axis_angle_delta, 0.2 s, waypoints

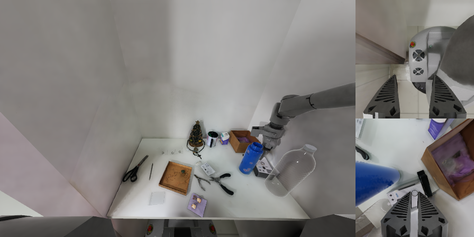R 345 -516 75, -2 -3 -100, 82 -58 0, 20. L -53 224 -292, 18 0 -98, 0 -100 0, 119. Base. Camera -114 23 631, 87 0 -50, 0 -100 0

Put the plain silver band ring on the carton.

right position: 0.0 0.0 -0.3; gripper: 1.6
left position: 0.0 0.0 0.0; rotation: -0.06 0.78 -0.62 0.1
base: 0.0 0.0 0.0
